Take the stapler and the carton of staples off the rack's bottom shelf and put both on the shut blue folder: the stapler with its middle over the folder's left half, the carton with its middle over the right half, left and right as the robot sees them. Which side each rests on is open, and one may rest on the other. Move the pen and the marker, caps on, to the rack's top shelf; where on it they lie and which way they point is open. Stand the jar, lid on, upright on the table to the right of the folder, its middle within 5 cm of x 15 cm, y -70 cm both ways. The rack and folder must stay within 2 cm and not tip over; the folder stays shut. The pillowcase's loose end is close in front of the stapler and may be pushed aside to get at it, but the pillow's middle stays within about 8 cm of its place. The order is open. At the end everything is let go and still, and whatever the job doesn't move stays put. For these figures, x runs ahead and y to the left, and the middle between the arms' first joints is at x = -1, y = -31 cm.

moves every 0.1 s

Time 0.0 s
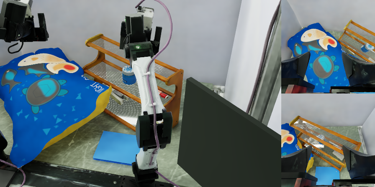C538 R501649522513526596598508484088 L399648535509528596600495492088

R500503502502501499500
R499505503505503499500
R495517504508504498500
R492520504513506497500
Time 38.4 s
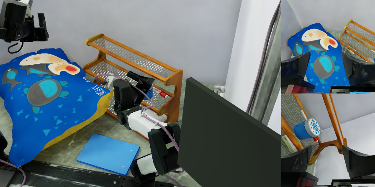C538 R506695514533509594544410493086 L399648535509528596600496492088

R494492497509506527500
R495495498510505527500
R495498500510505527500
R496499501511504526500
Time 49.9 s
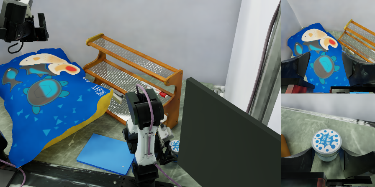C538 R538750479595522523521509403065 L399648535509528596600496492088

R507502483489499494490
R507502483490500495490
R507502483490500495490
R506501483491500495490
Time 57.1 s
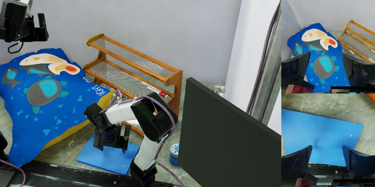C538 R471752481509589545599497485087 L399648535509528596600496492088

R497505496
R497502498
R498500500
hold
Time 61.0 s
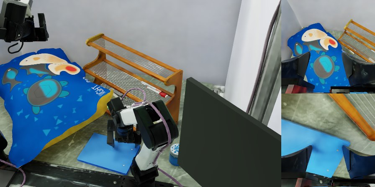C538 R483755490499587549600501501087 L399648535509528596600496492088

R509507493496498499500
R508507492496498499500
R508507490496500499500
R509507489495502498500
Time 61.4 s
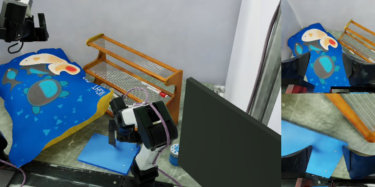C538 R484755491499587549600501502087 L399648535509528596600496492088

R508507489495502498500
R507508490495502498500
R507509490495501498500
R507509490495501498500
R500500500500500500500
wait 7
R501498497499500499500
R502496495498500499500
R502490493497501499500
R503484492496503499500
R497480491495509499500
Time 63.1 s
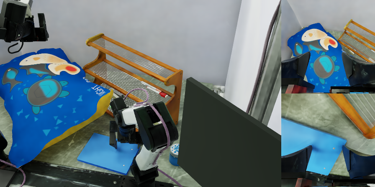C538 R485754488501590545600499500087 L399648535509528596600496492088

R489475495497515501500
R479478494497522502500
R474485490495527502500
R471491485492530501500
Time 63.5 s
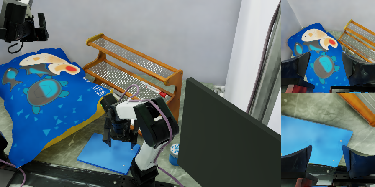C538 R478750485505592539599500486087 L399648535509528596600496492088

R470492484492531501500
R469492484492531501500
R468492484492530502500
R467494484492530503500
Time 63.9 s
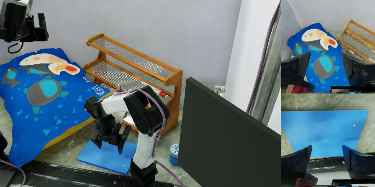C538 R468750480512595527593498464087 L399648535509528596600496492088

R464495484491529505500
R461496484491529507500
R459497484490529508500
R470496488493522506500
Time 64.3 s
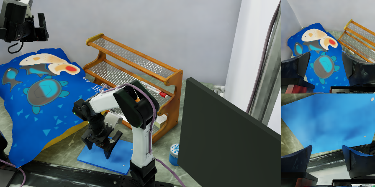C538 R457752477512598517582499443087 L399648535509528596600496492088

R472496489493521506500
R475496490494519505500
R474496491494518505500
R475496491494516504500
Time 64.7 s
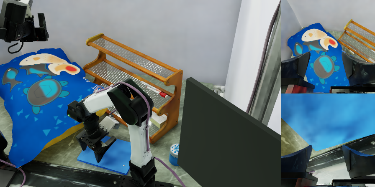C538 R450753475510599510572500430087 L399648535509528596600496492088

R479495492495514504500
R482494493496511503500
R485494494496510503500
R486494495496508502500
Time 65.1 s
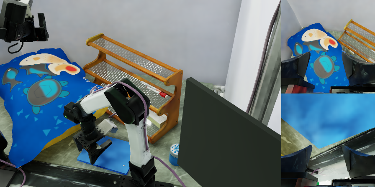C538 R446753474508600506564499423087 L399648535509528596600496492088

R488494496497507501500
R488494497498504501500
R489495498
R491495499500501501500
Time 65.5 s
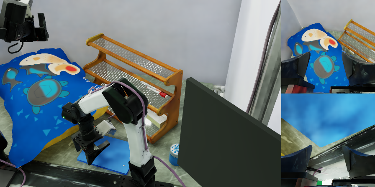C538 R444754473507600504562499421087 L399648535509528596600496492088

R492494499
R493493499
R494493500
R494493500
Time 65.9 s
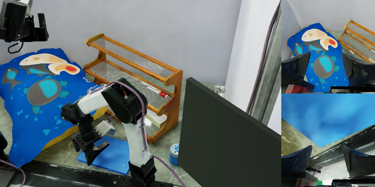C538 R443754473507600504562499421087 L399648535509528596600496492088

R494493500
R495494500
R497496499
R501498498
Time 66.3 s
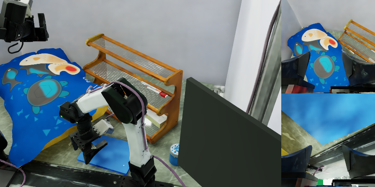C538 R441752474505600505561501421087 L399648535509528596600496492088

R502499498
R502499498
hold
hold
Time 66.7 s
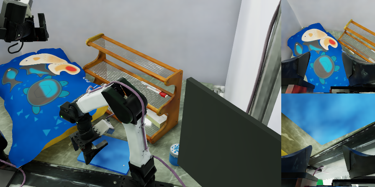C538 R442752473506600504561499421087 L399648535509528596600496492088

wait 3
R499501501
R499503502
R498506503501499501500
R498509505
R499512505
R501515505
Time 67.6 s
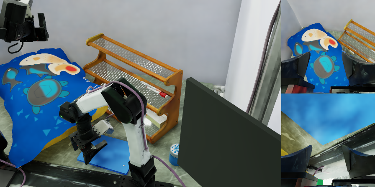C538 R441753474505600505561501421087 L399648535509528596600496492088

R505515504500498500500
R509515503
R514514503499497498500
R517512504499497498500
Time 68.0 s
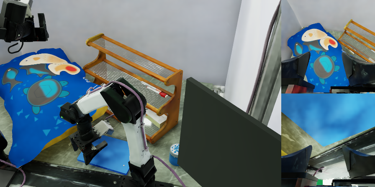C538 R441754474505600505562501422087 L399648535509528596600496492088

R518510504499496498500
R520509503499494498500
R520508502500494499500
R521506503500493499500
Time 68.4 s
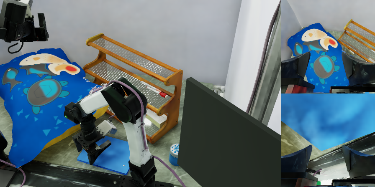C538 R445756475506600504565499424087 L399648535509528596600496492088

R520504503501494500500
R520502504501493501500
R521502503501494500500
R520502503502493500500
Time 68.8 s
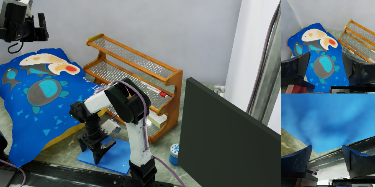C538 R450756476506600504568499426087 L399648535509528596600496492088

R519502503502493500500
R520503503502493500500
R521503504502494500500
R520504504502494500500
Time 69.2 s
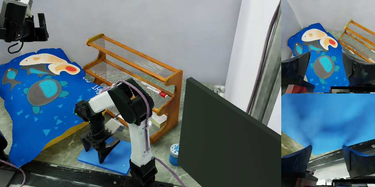C538 R454756476506600504571499430087 L399648535509528596600496492088

R516503503502495500500
R514503503502495500500
R514503503502495500500
R514504503501496500500
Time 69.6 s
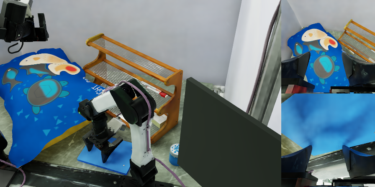C538 R457756477505600504573499432087 L399648535509528596600496492088

R515504501501498499500
R514504500500500499500
R511504499
R510503499
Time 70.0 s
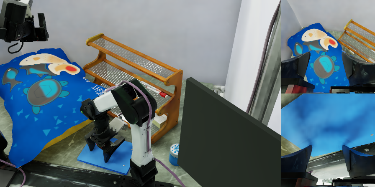C538 R458756477505600504573499432087 L399648535509528596600496492088

R509503498
R508503498
R508503498
R509504498
R507503499
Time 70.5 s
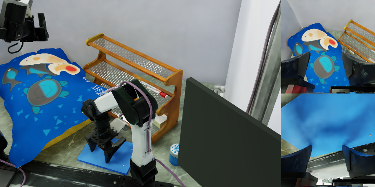C538 R460756477506600504573498432087 L399648535509528596600496492088

R504502501
R502502501
R501502501
R501502501
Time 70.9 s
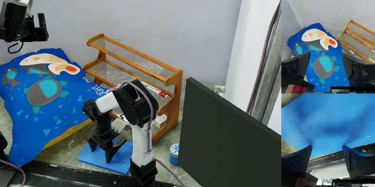C538 R460756477505600504574499433087 L399648535509528596600496492088

R501502501
hold
hold
hold
R502501500
R502501500
R502501500
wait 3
R502499499
R503497498
R502493497499501498500
R501490496
R493488496499504498500
R485486496499507498500
R473486496500510499500
R459488498501511501500
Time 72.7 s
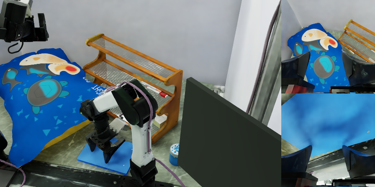C538 R458755476508600504570497429087 L399648535509528596600496492088

R454491497501511502500
R456492497500511502500
R465492497500510502500
R469492498500508502500
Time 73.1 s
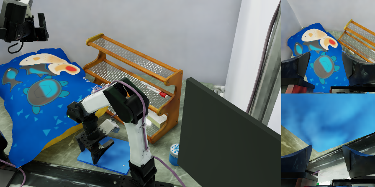C538 R448755475509600504565498424087 L399648535509528596600496492088

R473493497500507502500
R474493497500505502500
R476493497499504502500
R479494498500503502500
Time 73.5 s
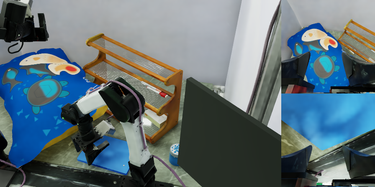C538 R443756475509599505561498421087 L399648535509528596600496492088

R481496499
R482497498
R482496499500500503500
R483496500500499504500
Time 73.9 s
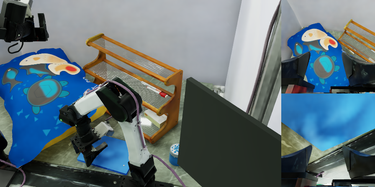C538 R442758474511599504561496420087 L399648535509528596600496492088

R484496501500498504500
R484495501500498504500
R485495500500498504500
R486493500500498504500
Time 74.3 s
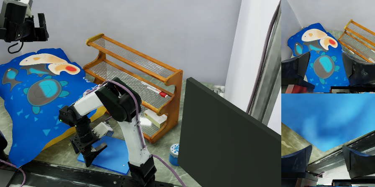C538 R442758475510599504561497420087 L399648535509528596600496492088

R486493500500498504500
R486493499500498504500
R487493499500498504500
R487493499500498503500
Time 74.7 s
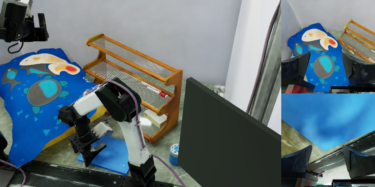C538 R440758475509599505561498421087 L399648535509528596600496492088

R489494499500499503500
R494496498
R499500497
R501501497
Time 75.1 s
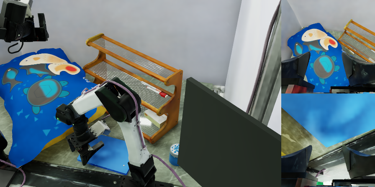C538 R438756475507600506562500422087 L399648535509528596600496492088

R501500498
R502501498
R502501499
R502501499
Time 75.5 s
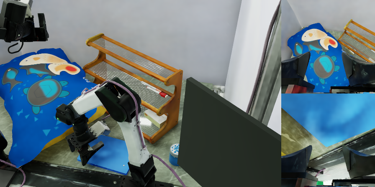C538 R438756475506600505562500422087 L399648535509528596600496492088

R502501499
R502501499
R502501499
R502501499
R502501499
R502501499
R502501499
R502501499
R502501499
R502501499
hold
R501502500
R501503499
R501504499
R501506500
R500506500
R499507501
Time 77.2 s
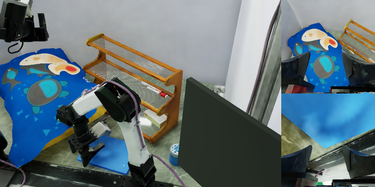C538 R439757474508600504562498422087 L399648535509528596600496492088

R498507502
R496507503
R496507503500500502500
R496507503
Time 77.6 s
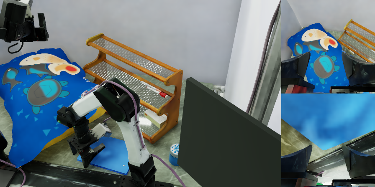C538 R439759474509600503562497422087 L399648535509528596600496492088

R496506503
R496505503
R500500500500500500500
hold
R500499500
R501498501
R501497501
R501496501
R501495501
R501495501
R501494500
R501494500
R502493501
R504493501500499501500
R506493502501498501500
R508493502501496502500
R511492503501496503500
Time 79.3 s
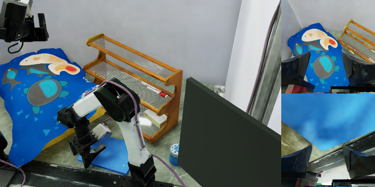C538 R441759473509600503563497423087 L399648535509528596600496492088

R512492506502496504500
R511492508502497504500
R508492509503497504500
R506492510503497504500
